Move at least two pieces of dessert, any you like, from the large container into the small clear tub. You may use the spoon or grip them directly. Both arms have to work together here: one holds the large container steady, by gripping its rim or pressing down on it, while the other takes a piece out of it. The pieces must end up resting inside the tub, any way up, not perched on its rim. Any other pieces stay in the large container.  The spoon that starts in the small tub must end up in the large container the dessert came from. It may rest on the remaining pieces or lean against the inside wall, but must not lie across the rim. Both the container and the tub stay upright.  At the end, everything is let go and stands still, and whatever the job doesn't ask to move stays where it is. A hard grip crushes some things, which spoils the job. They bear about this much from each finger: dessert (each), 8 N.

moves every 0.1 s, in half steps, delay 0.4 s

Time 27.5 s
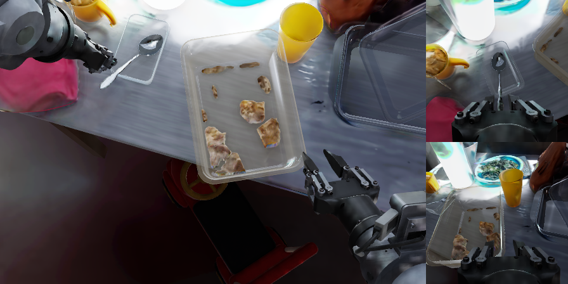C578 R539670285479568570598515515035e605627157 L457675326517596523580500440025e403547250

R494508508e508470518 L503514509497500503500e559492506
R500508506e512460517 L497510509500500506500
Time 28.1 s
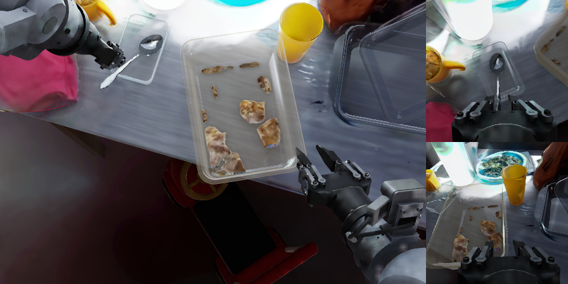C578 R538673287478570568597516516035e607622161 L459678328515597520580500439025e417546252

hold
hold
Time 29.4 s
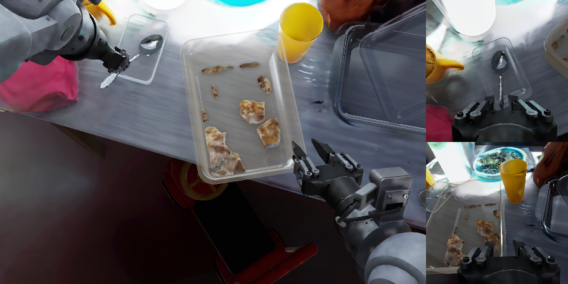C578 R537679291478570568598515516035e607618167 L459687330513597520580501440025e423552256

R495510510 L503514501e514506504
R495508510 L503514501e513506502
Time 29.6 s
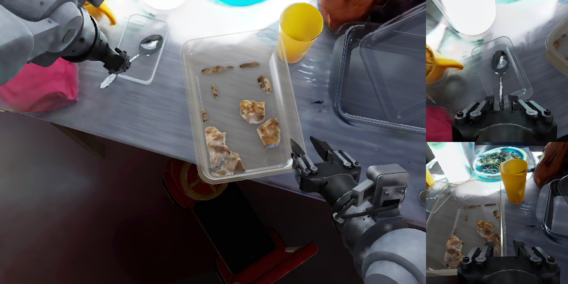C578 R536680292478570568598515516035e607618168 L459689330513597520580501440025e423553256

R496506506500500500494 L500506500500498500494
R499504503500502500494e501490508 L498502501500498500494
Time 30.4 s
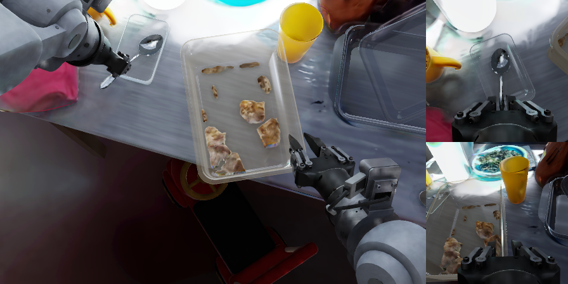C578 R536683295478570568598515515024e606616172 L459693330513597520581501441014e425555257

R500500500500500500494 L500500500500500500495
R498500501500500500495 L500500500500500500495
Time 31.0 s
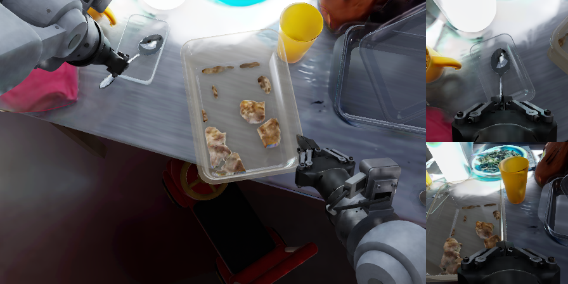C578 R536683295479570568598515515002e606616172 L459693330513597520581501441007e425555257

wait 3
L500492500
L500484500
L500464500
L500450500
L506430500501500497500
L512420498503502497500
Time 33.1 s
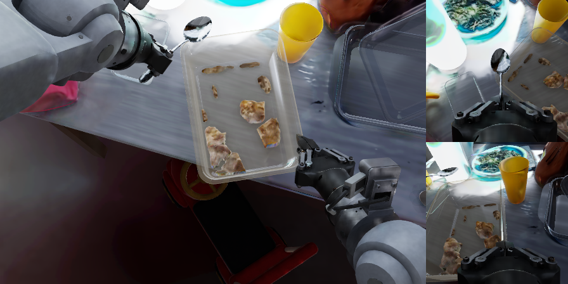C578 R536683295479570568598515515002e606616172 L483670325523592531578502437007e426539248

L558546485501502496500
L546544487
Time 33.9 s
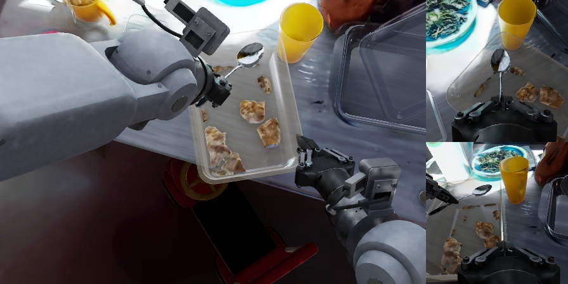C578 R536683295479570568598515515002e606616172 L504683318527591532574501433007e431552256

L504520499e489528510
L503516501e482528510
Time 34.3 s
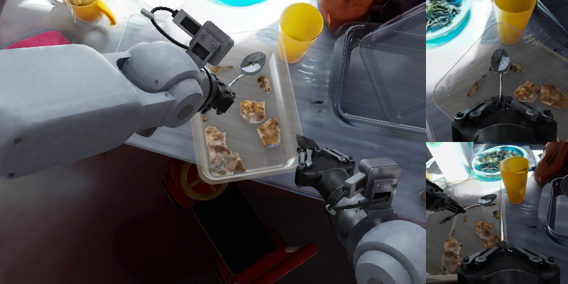C578 R536683295479570568598515515002e606616172 L506690318528591531574500433007e430560259

L503514501
L503512501
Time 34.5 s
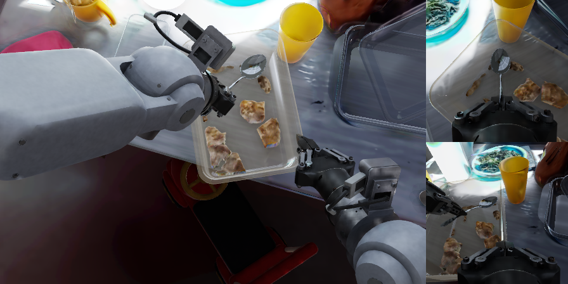C578 R536683295479570568598515515002e606616172 L506692318528591531574501433007e429562260

L504506499500502500514e491516505
L503502501502502499514e489512504
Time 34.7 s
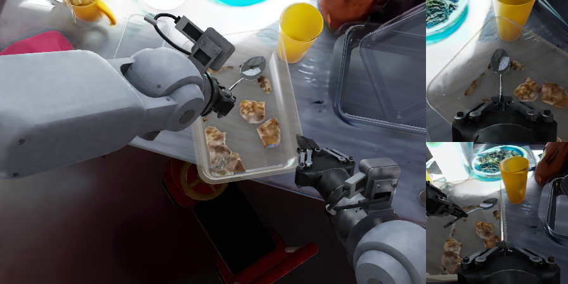C578 R536683295479570568598515515002e606616172 L506694318528591531574500433007e428564260

L503500501500500500511
hold
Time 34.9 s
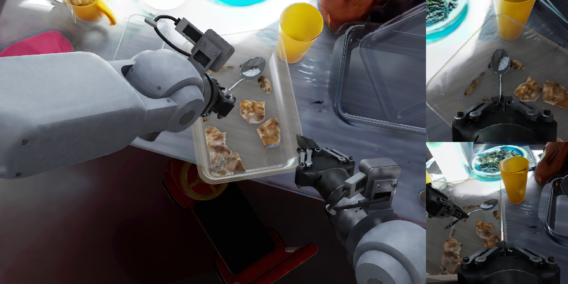C578 R536683295479570568598515515002e606616172 L506695318528591531574500433007e429565261

hold
hold
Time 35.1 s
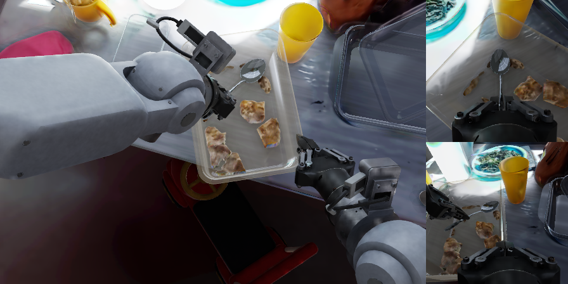C578 R536683295479570568598515515002e606616172 L506696318528591531574501432014e428566261

hold
hold
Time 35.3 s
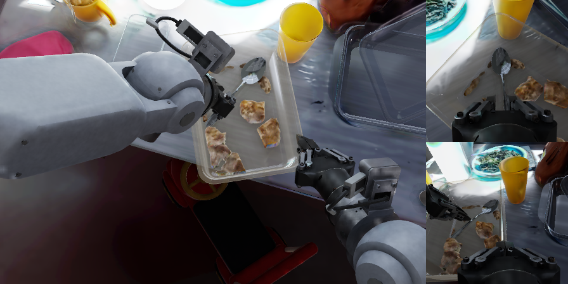C578 R536683295479570568598515515002e606616172 L506696318528591531574501432020e428566261

hold
hold
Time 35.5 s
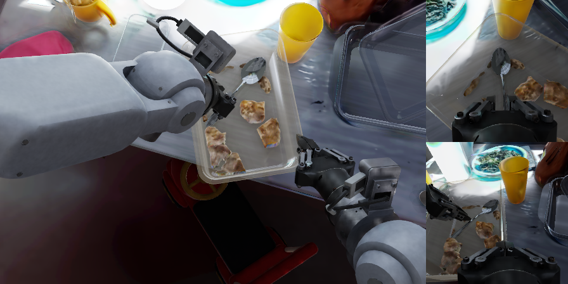C578 R536683295479570568598515515002e606616172 L507696318528591531574501432020e428566261

hold
L500492500
L501486497
L505476496502506499500
L508474493500512500500
L511478490500520500500
L515482487500526500500e491492497
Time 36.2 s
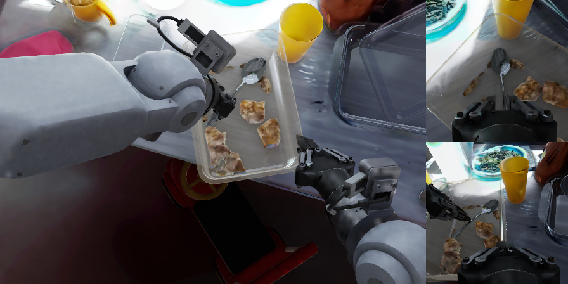C578 R536683295479570568598515515002e606616172 L507695318527591531574501432020e428566261

L515490482498530501540e496496499
L522492482498532501540
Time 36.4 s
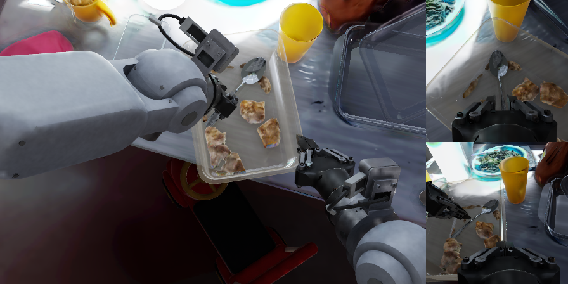C578 R536683295479570568598515515002e606616172 L508693317528591531572501430020e428564261

L520492485499534503533
L520494485499534504514
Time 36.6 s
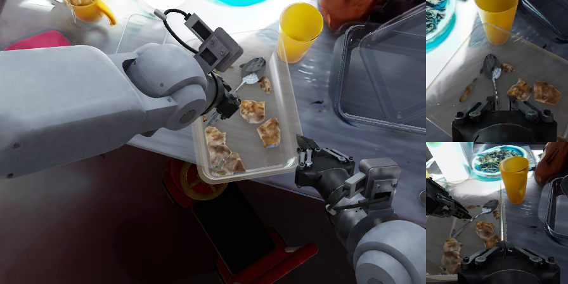C578 R536683295479570568598515515002e606616172 L509691316531591528565501424020e427563260

L519496487499534504505
L520496485499534504500
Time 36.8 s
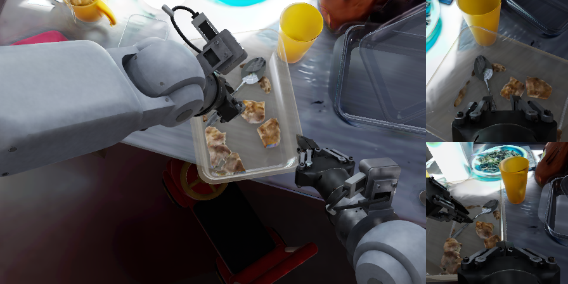C578 R536683295479570568598515515002e606616172 L512690313534591523556500417041e427563260

L519496487500532506500
L518496485500534506500
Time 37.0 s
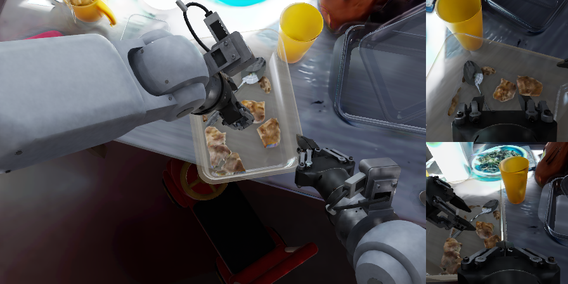C578 R536683295479570568598515515002e606616172 L514689311536592518544500410062e429562260

L520496485500534506500
L519496487501532508500e525512500
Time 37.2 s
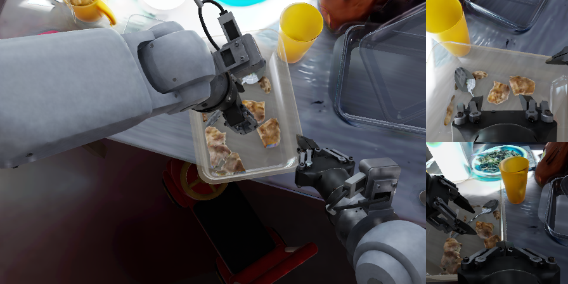C578 R536683295479570568598515515002e606616172 L517689309536592513532500405065e432562260

L511498494502520506500e508514504
L515498493501516502500
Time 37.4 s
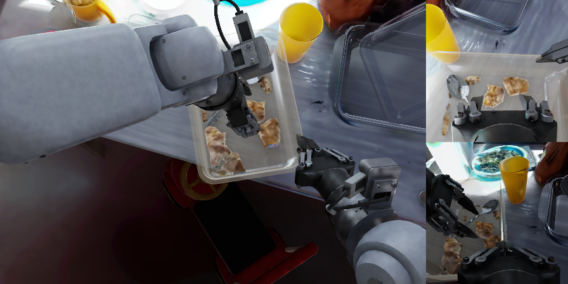C578 R536683295479570568598515515002e606616172 L519689307536593508520500402065e435562259

L513502487499520504500
L513502489500520506500
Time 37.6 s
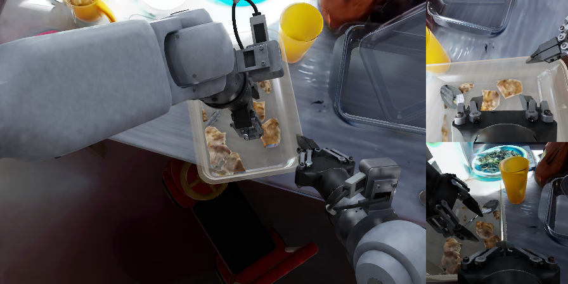C578 R536683295479570568598515515002e606616172 L521688305534594503508501400065e438562259

L507506496500516506500e508518504
L504510499501512504500e498524507
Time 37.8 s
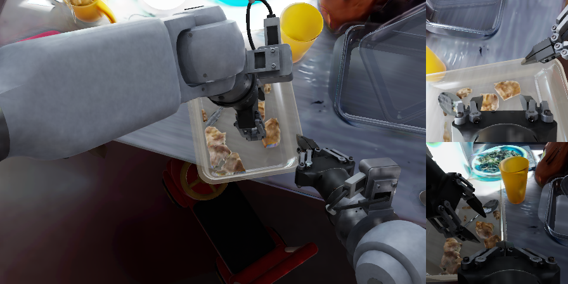C578 R536683295479570568598515515002e606616172 L522688304533595501501501400065e440563259

L508510493500508500500
L506510494501510502500
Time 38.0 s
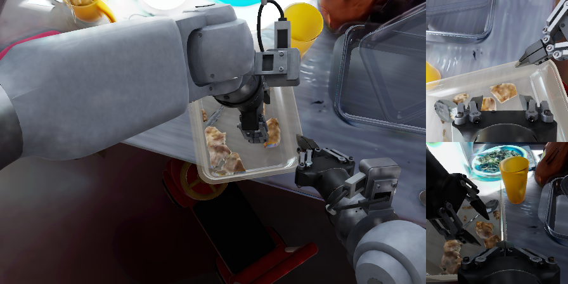C578 R536683295479570568598515515002e606616172 L524688302531595498493501400065e442564259

L505508496501508502500
L499506498e496514506
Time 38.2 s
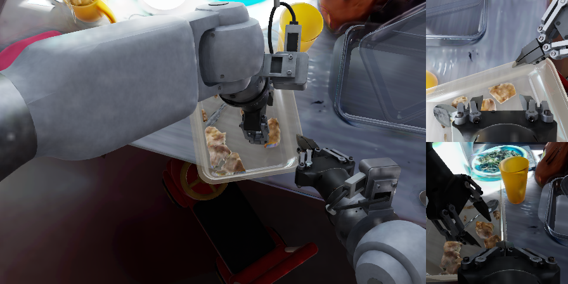C578 R536683295479570568598515515002e606616172 L524689302528596497487501401065e444566259

L494502502e489512506
hold
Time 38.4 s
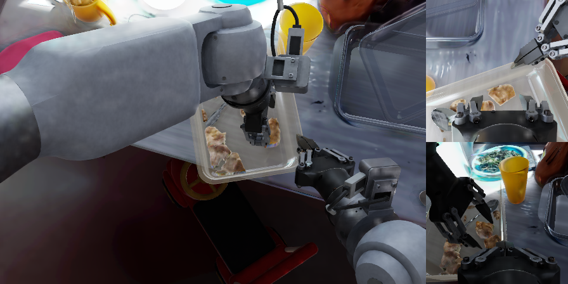C578 R536683295479570568598515515002e606616172 L525690301528596497484501401065e444567260

hold
hold
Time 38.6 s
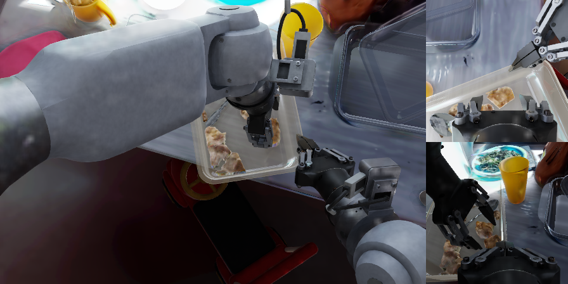C578 R536683295479570568598515515002e606616172 L526691301528596496482501402065e445568260

hold
L498506501
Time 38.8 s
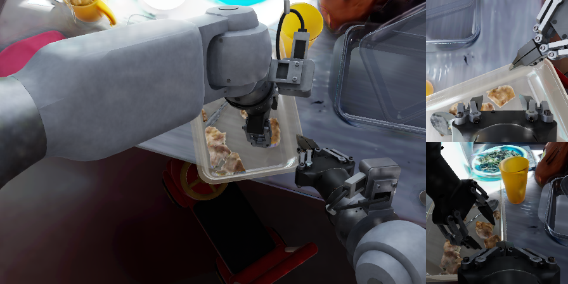C578 R536683295479570568598515515002e606616172 L526691301528596496482501402065e444569260

L500512500
L501522502
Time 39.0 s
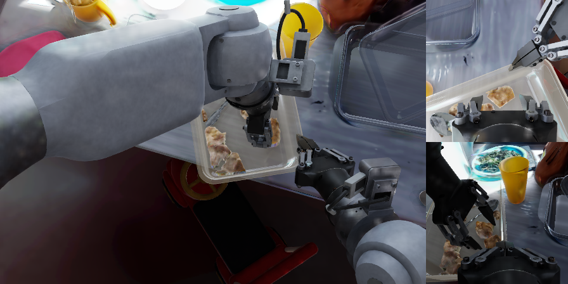C578 R536683295479570568598515515002e606616172 L526691301528596496482501402065e444569260

L501526502
L501524502e494532508
L503514501e490528508
L506508498
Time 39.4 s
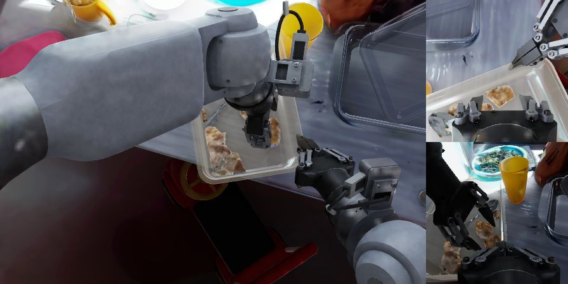C578 R536683295479570568598515515002e606616172 L526692301528596496482501402065e444570260

L504510499
L503514501
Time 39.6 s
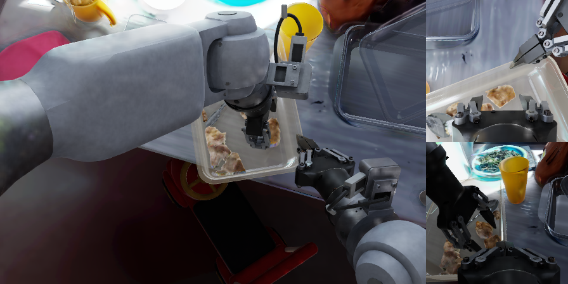C578 R536683295479570568598515515002e606616172 L526695301527596496482501402065e444572261

L503514501
L503514501e495524504
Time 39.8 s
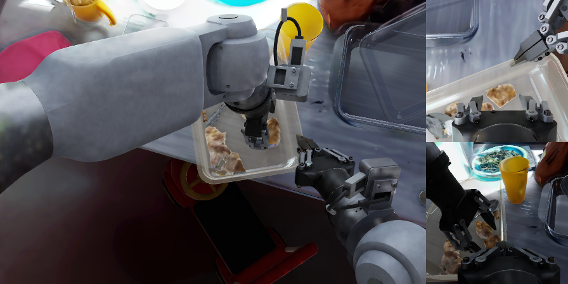C578 R536683295479570568598515515002e606616172 L526696301527596496482501402065e443574261

L502510499500502500495e495520504
L504502499498500501495
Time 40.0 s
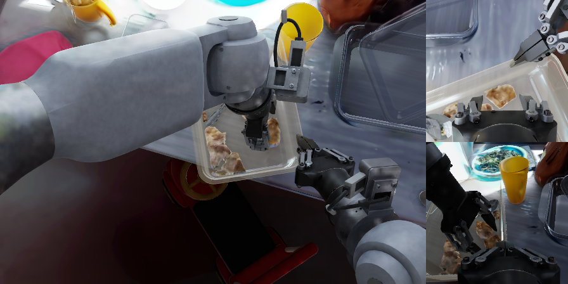C578 R536683295479570568598515515002e606616172 L526697301527596496482501402065e443575262

L503498503500500500495
L504498501500500500495
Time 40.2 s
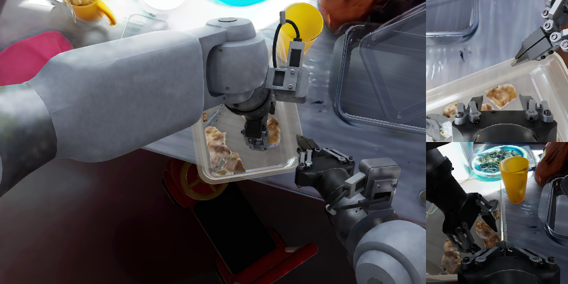C578 R536683295479570568598515515002e606616172 L526699301527596496482501402065e443577262

L504498499500500500495
L502500499500500500495
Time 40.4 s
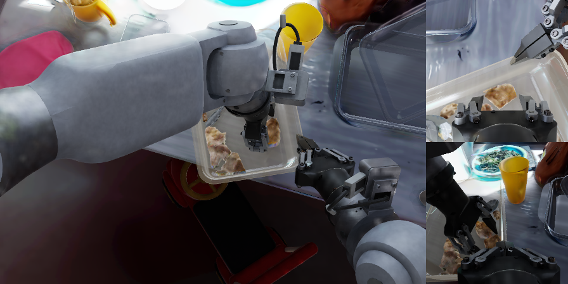C578 R536683295479570568598515515002e606616172 L525700301527596496482501402062e442578262

L502500499500500500495
L502500499500500500495
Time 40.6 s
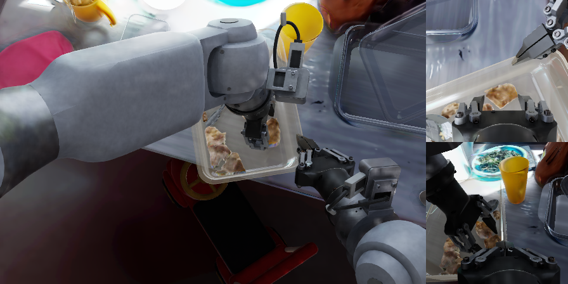C578 R536683295479570568598515515002e606616172 L526700301527596496482501402059e442578262

L502500499500500500495
hold
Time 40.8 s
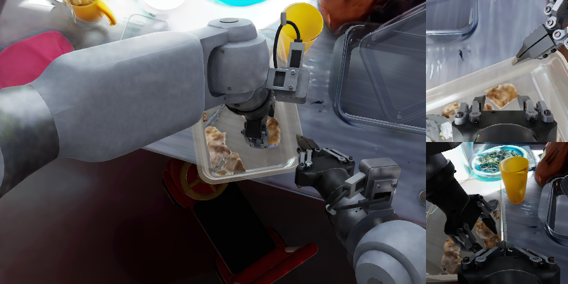C578 R536683295479570568598515515002e606616172 L526699301527596496482501402056e442578262

hold
hold
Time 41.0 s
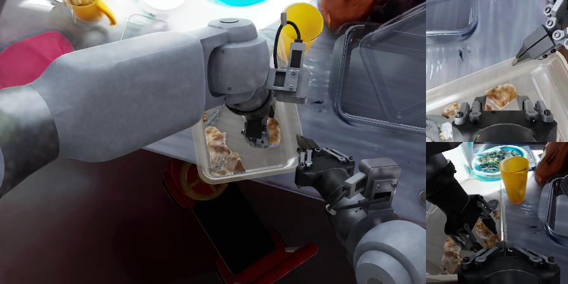C578 R536683295479570568598515515002e606616172 L526699301527596496482501402053e443578262

hold
hold
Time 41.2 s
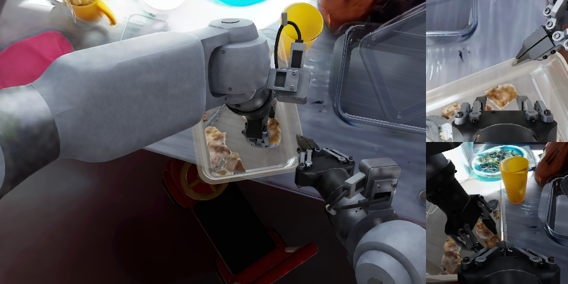C578 R536683295479570568598515515002e606616172 L526699301527596496482501402052e443578262

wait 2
L500492500
L500484500
L493468504
L485456511500498500500
L467444528502492499500
L454440534501488497500e449466500
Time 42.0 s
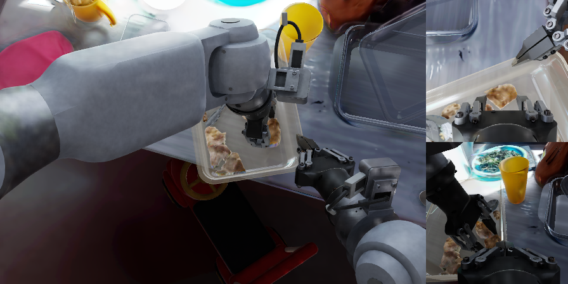C578 R536683295479570568598515515002e606616172 L526699301527596496482501402052e443578262

L446448539499488498500e448472501
L447458537500488500500
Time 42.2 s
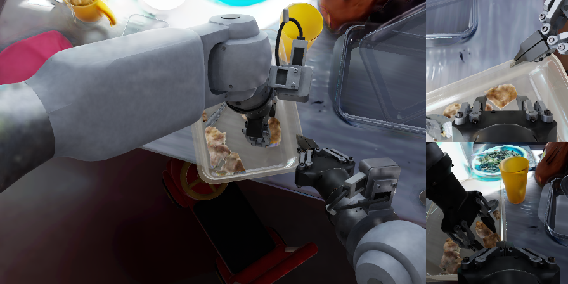C578 R536683295479570568598515515002e606616172 L525696301527596495482500402052e441576262

L451464535500490500500
L447466537500490500500
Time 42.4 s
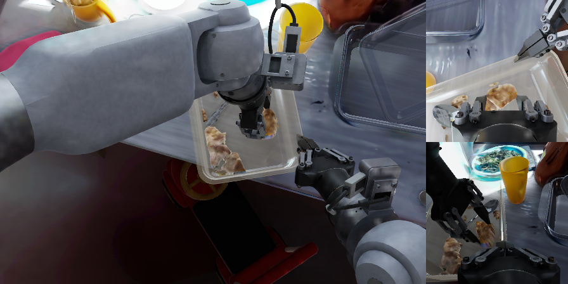C578 R536683295479570568598515515002e606616172 L522690304527596497485501401052e438572262

L442468542500488500500
L442468542500486500500
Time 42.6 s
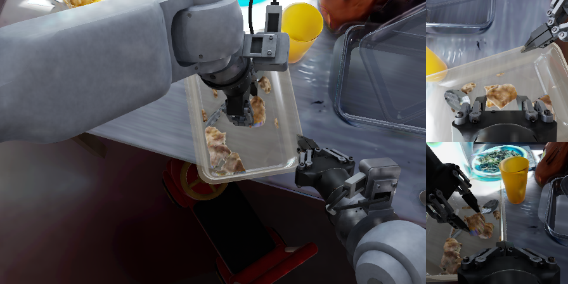C578 R536683295479570568598515515002e606616172 L516685308527596498489501401052e433570262

L441472545500486500500
L441476545500488500500e481480494
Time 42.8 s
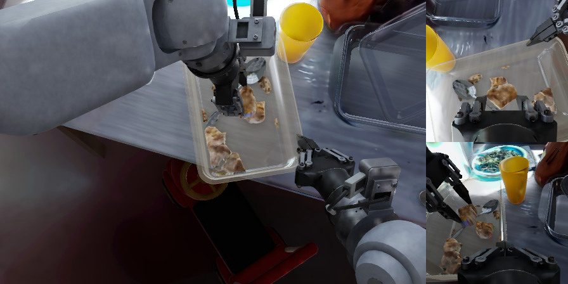C578 R536683295479570568598515515002e606616172 L512682311527596499493501400052e429568262

L441480545500488500500e485480494
L437484546501486502500
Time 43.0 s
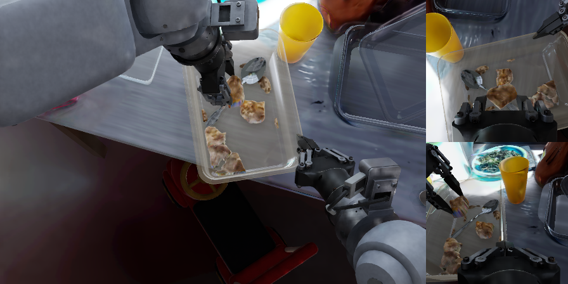C578 R536683295479570568598515515002e606616172 L506679315527596500497501400052e426566261

L435490547500486500500
L437494544500486500500
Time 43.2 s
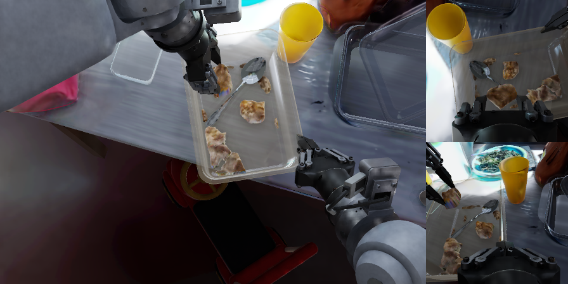C578 R536683295479570568598515515002e606616172 L501676319528596501501500400052e424565261

L437498546500486500500
L437504544500486500500
